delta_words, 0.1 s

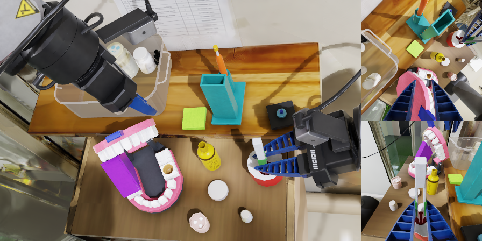R -56 677 264, -94 33 -1, -1 -2 100, 16. L -230 573 341, 30 95 -4, 62 -22 -75, 30. Camera 717, -25 85 46, 96 28 0

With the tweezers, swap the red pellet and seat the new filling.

R right 1 down 1 tipaway 0 close 7 L right 0 tipaway 0 open 1
